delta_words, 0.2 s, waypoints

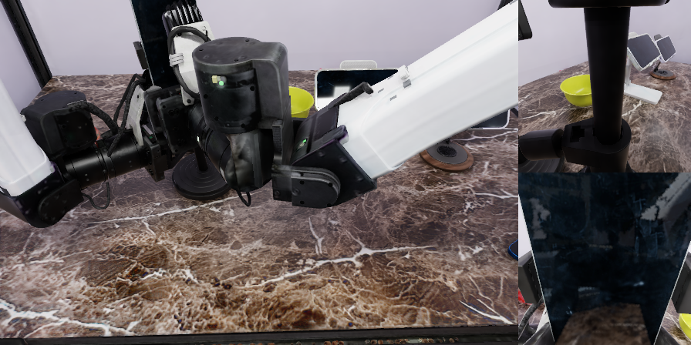R -98 219 415, -47 5 88, 88 -4 47, 71. L -109 331 475, 81 8 58, 59 0 -81, 16. Camera 435, -1 66 75, 100 1 0

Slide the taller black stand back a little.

R left 2 up 1 away 2 cw 1 tipleft 1 open 14 L right 4 down 7 near 5 tipnear 2 cw 2 tipleft 1 close 16
